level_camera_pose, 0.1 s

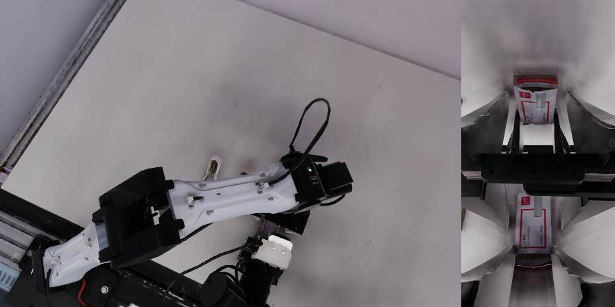R 83 739 53, 34 36 87, 93 -2 -36, 37. L 100 745 94, 1 100 5, 92 1 -38, 56. Camera 759, 1 95 31, 100 -1 0
R521685263534536587593498464037 L525686274501600505592501462056

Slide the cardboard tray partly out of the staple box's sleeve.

R521685263534536587593499464035 L525686274501600505592501461055
